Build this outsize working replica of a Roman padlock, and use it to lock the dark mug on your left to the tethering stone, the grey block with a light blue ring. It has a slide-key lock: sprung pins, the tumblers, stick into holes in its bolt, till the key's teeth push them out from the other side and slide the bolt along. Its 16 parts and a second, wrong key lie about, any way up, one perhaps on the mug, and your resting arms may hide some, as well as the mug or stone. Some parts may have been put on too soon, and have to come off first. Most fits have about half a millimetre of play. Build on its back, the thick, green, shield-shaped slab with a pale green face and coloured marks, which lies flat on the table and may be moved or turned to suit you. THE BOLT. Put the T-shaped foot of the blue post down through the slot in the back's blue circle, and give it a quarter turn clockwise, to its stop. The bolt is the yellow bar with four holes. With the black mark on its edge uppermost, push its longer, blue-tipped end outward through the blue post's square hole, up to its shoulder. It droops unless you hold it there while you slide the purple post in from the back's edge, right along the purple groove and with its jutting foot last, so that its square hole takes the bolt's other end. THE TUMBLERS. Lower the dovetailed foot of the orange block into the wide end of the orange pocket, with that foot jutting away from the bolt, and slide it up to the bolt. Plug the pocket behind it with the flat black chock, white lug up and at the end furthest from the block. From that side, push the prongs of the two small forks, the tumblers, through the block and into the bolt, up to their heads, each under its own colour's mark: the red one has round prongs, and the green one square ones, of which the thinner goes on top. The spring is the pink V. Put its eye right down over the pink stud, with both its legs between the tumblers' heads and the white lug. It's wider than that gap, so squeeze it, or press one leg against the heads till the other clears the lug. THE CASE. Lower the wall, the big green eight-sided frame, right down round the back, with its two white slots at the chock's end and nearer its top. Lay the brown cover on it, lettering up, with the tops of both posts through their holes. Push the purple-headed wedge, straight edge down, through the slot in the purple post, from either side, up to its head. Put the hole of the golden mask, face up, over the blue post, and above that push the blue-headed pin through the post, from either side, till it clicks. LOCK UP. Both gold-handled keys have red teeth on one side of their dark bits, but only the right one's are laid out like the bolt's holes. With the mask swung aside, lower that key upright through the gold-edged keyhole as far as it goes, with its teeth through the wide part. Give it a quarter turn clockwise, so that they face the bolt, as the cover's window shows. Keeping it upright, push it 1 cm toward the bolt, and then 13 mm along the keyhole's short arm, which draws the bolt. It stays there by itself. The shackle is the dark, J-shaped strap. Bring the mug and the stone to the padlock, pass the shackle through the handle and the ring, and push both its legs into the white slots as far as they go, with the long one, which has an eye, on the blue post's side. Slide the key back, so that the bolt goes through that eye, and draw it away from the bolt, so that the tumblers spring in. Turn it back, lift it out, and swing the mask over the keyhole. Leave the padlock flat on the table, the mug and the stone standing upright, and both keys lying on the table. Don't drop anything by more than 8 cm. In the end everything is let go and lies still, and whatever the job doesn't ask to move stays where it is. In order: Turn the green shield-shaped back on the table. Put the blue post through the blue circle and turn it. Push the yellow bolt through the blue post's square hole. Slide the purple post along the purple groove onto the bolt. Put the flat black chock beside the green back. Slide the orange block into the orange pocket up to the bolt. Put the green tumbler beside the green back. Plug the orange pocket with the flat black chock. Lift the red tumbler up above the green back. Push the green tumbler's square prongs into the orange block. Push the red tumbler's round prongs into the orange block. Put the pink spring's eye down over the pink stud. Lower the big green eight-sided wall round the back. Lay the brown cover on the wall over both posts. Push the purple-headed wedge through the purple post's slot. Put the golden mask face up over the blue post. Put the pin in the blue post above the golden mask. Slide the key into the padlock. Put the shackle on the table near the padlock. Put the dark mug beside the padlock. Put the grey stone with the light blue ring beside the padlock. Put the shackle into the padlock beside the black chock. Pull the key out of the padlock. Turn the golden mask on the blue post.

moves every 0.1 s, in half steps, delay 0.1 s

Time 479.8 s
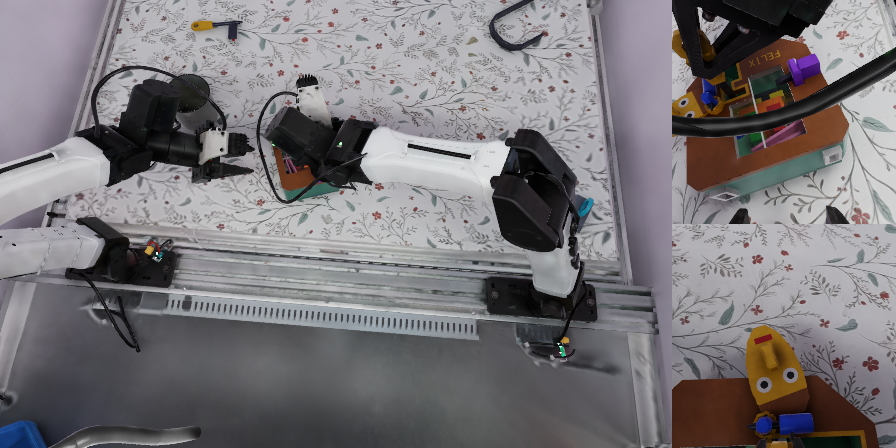C571 R487688363484569570597500522011 L459688347582556510497523403036

R505496488
R505496488
R503496488
R503496488
